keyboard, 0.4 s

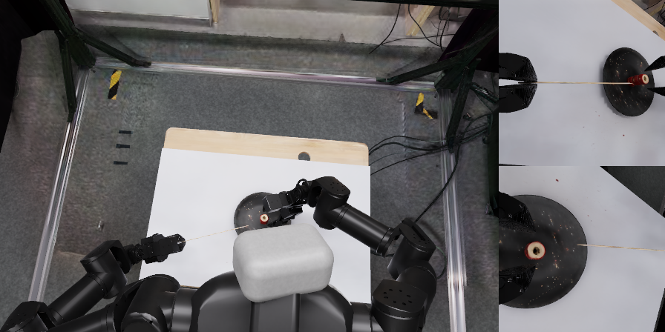R 72 1440 271, -47 87 -15, -30 0 95, 45. L -216 1422 184, 50 82 27, 24 16 -96, 1. Camera 1509, 1 95 30, 100 -1 0

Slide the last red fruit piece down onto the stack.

R> d41 r32 s7 l1 x1 L> d15 r30 w5 i9 e11 j7 x1
